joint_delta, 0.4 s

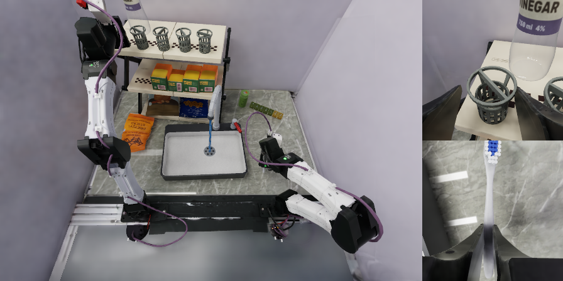R joints 25 57 30 -33 22 31, 218 -252 69, 61 -13 -79, -20 -98 1, 12. L joints 5 113 133 -16 0 0, 573 371 490, 99 10 8, 10 -99 0, 69. Camera -131 33 864, 51 -3 -86, -3 -100 2

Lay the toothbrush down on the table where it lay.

R528482427586538512488 L501398363531501501501
